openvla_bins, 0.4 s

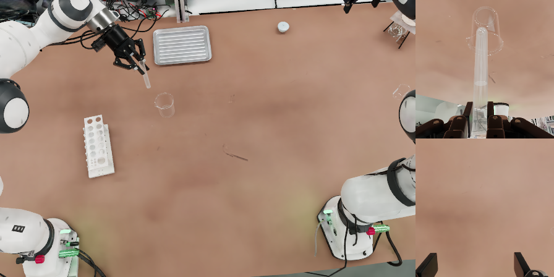R 464 -396 1000, 1 42 91, 97 -23 10, 88. L -227 -244 1158, 61 69 40, 62 -72 30, 18. Camera 1223, -1 -39 -92

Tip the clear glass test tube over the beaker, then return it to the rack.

128 128 128 128 128 128 255 129 127 128 128 128 128 0
